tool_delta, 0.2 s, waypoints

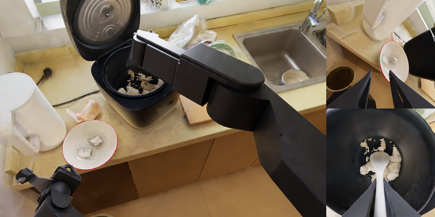R -66 597 545, -12 97 21, 97 16 -16, 16. L -285 670 226, -21 62 75, 60 -53 60, 40. Camera 773, 0 83 56, 100 0 0

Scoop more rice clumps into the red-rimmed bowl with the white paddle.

R503507503500499501484 L500500500500500500501
